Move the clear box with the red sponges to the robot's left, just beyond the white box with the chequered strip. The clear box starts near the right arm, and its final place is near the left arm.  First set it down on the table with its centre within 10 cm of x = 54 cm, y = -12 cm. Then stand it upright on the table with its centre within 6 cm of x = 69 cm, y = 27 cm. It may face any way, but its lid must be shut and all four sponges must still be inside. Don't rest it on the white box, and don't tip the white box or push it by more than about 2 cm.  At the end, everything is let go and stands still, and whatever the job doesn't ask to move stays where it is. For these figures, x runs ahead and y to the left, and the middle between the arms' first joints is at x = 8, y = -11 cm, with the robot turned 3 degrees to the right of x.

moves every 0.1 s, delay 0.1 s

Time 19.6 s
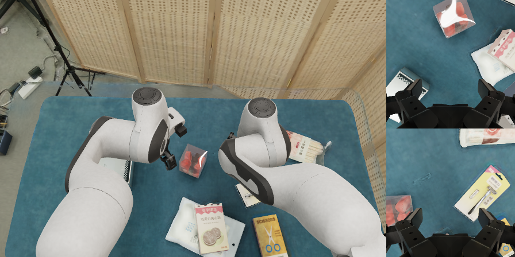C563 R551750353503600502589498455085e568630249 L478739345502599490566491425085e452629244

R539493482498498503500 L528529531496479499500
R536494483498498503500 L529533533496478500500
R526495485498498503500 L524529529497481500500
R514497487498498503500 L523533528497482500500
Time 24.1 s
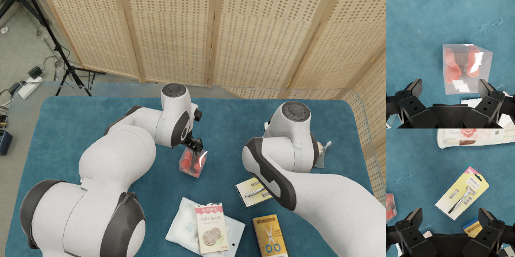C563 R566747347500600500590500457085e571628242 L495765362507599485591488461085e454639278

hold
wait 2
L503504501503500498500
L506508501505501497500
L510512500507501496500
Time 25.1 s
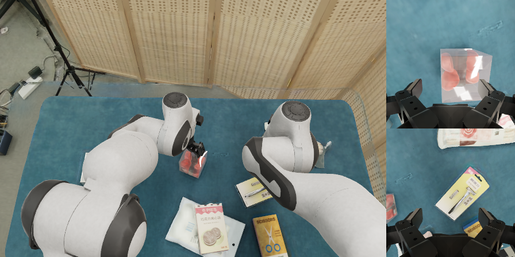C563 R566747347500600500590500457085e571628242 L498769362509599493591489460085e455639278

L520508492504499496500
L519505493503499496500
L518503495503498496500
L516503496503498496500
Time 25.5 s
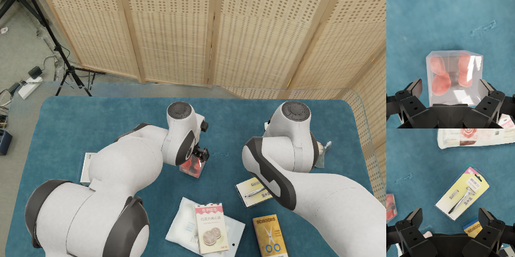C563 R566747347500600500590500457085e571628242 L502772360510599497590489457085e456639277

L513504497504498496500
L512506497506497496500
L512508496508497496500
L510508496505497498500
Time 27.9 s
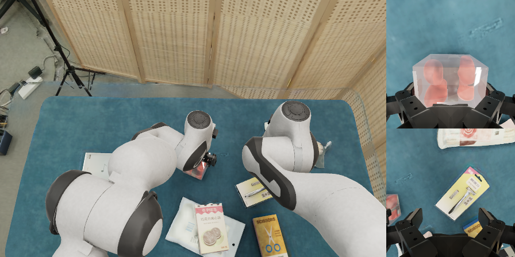C563 R566747347500600500590500457085e571629242 L508780359500600500591499459085e462642282

L499497498
L499497498
L499497498
L499497498
L499497498
L499497498
L499498498
L499498497
L499499497
L499500497
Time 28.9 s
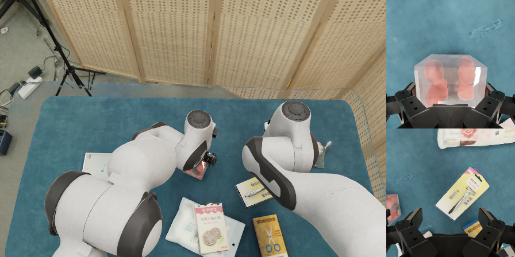C563 R566747347500600500590500457085e571629242 L507779359500600500591500459085e462642282

L499501498
hold
hold
hold
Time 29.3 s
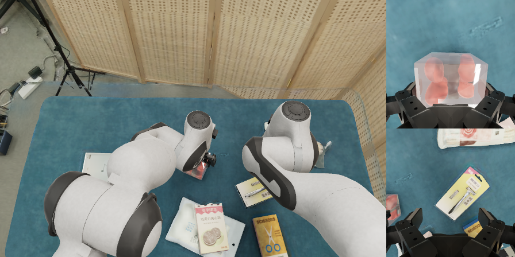C563 R566747347500600500590500457085e571629242 L507780358500600499591500459085e462642281

hold
hold
L501500501500500500460
L501500501500500500460
L501500501500500500460
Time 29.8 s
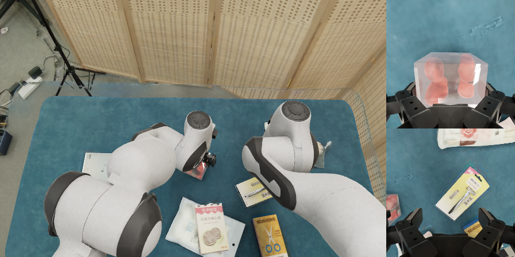C563 R566747347500600500590500457085e571629242 L507780358500600499591500459083e462642281

L501500501500500500460
L501500501500500500460
L501500501500500500460
hold
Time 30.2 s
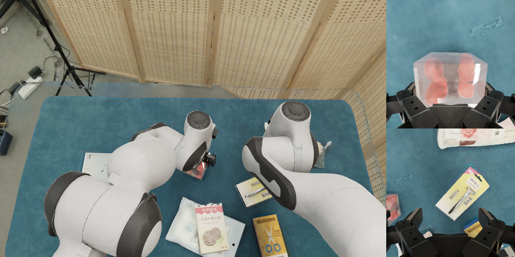C563 R566747347500600500590500457085e571629242 L507780358500600500591500459082e461642281

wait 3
L501492501
L500483501
L496470504
L492459506
L479454516500497500490
L467453524499495499490
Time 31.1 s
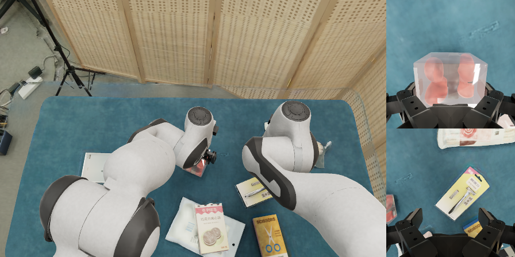C563 R566747347500600500590500457085e571629242 L506773360499600501591501460082e460640278

L459466528499494498490
L456479529498494498490
L459491526498495497490
L462499524497496497490
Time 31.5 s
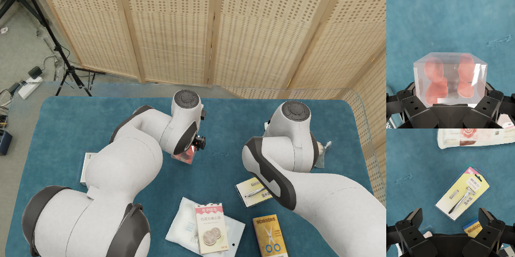C563 R566747347500600500590500457085e571629242 L493761369497600502594503467082e456637274

L464502523497496497490
L467504523497496497490
L465505524497496497490
L464506525497496496490
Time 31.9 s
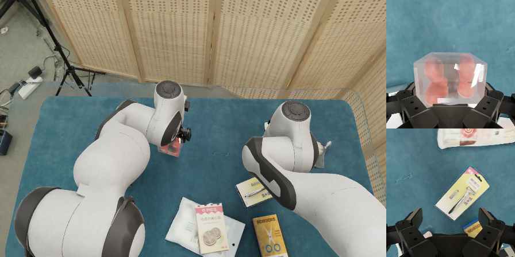C563 R566747347500600500590500457085e571629242 L482760374497600502596504473082e454637275

L465507524497496496490
L463507523498496496490
L461507522498495496490
L464506520498496496490
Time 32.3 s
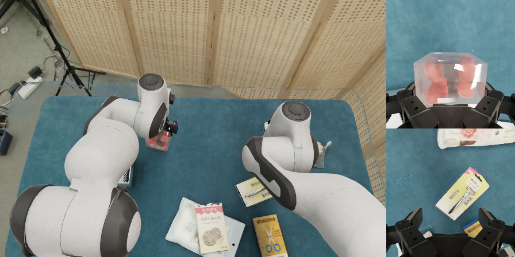C563 R566747347500600500590500457085e571629242 L470760380497600502598503479082e451639278

L462506519498496497490
L460505519498496497490
L462505517498496497490
L460506516498496496490
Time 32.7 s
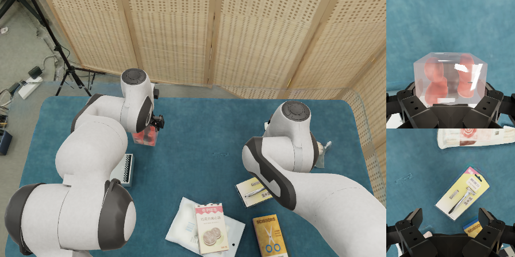C563 R566747347500600500590500457085e571629242 L457760385497600502599504485082e448640280

L459506515498496496490
L461506514498496496490
L459506513498496496490
L458506512498496496490
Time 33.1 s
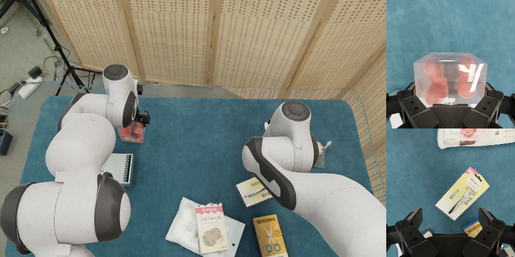C563 R566747347500600500590500457085e571629242 L444760388497600501600503491082e445641282

L459506511499496496490
L458507510499496496490
L457508509499496496490
L458508508499496496490
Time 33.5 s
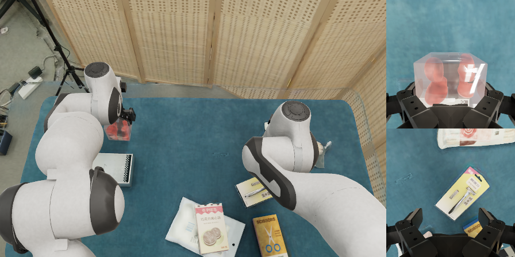C563 R566747347500600500590500457085e571629242 L429761389497600501600503499082e442643284

L458514506499497496490
L458520505499498496490
L461523505499499496490
L468529506500500497490
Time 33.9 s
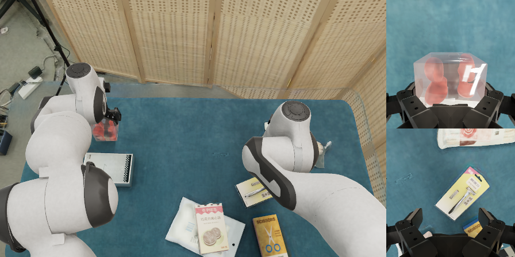C563 R566747347500600500590500457085e571629242 L416764389497600499600503503082e438645287

L477532507501501497490
L484531509501501497490
L491526509502502497490
L494522510502502497490
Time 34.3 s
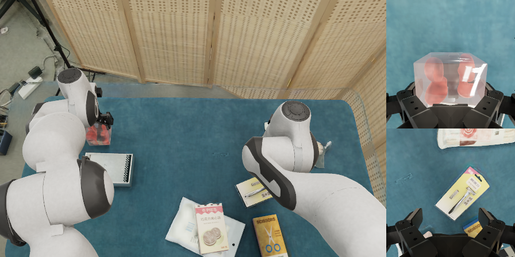C563 R566747347500600500590500457085e571629242 L410770388497600498600503504082e436647290

L495519510502502497490
L496517509502502497490
L496516509502502497490
L496515509502502497490
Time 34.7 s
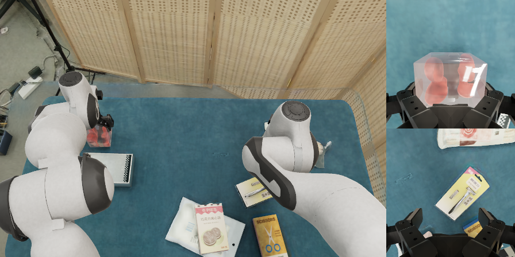C563 R566747347500600500590500457085e571629242 L409774388498600497600502504082e435649292

L496515509503502497490
L496515509503502497490
L496516509503501498490
L496514508502501498490
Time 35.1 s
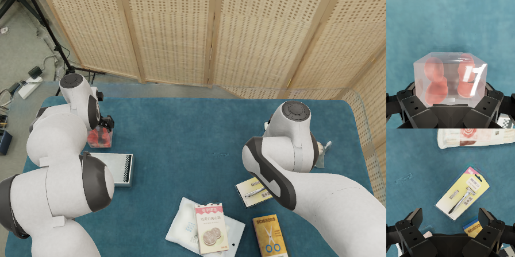C563 R566747347500600500590500457085e571629242 L409777389498600498600502504082e435650293

L496511508502501498490
L496508508502501498490
L496506508502501498490
L496506508502501498490
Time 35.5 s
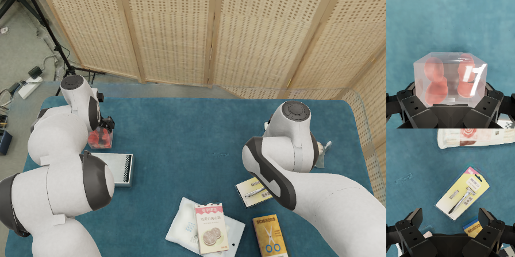C563 R566747347500600500590500457085e571629242 L409779389498600498600502504082e435651294

L497506507502502498490
L498505505
L499504503
hold
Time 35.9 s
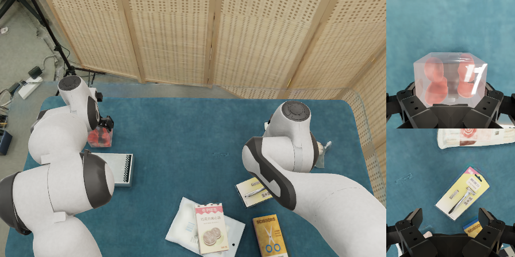C563 R566747347500600500590500457085e571629242 L408780390500600500600500503082e434652295

hold
hold
hold
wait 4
L501501499500500500514
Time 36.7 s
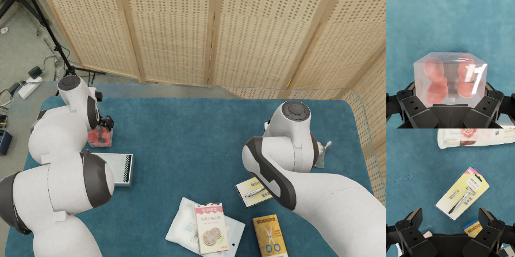C563 R566747347500600500590500457085e571629242 L408780391500600500600500502082e434653295

hold
hold
hold
hold
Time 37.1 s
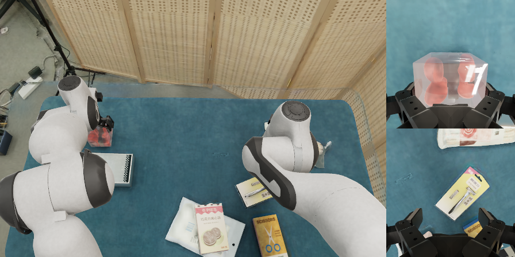C563 R566747347500600500590500457085e571629242 L408781391500600500600500502085e434653296

L501496500
L501494500
L501494500
L501495499
L501495499
L501495499
